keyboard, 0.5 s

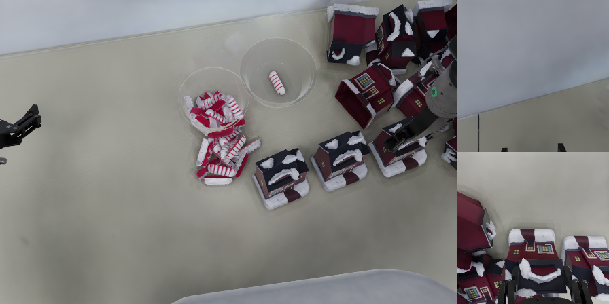R 307 748 284, -1 100 0, -92 -1 -38, 60. L -339 669 300, 9 56 82, 99 1 -11, 70. Camera 855, 0 94 33, 100 0 0

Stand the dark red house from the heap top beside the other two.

R> f9 s1 x36
